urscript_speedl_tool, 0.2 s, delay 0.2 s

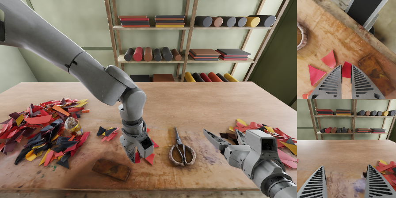R 301 406 329, 4 36 93, 100 -3 -3, 119. L -55 527 284, 0 100 0, -80 0 -60, 27. Base. Camera 568, 0 58 81, 100 0 0

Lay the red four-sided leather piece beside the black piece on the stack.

speedl(in_tool([0.000, 0.000, 0.000, 0.00, 0.00, 0.00]), a=5) # right
rq_move(2) # right
speedl(in_tool([-0.117, -0.095, -0.030, 0.00, 0.00, -0.36]), a=5) # left
rq_move(202) # left
set_base([0.000, 0.000, 0.00])
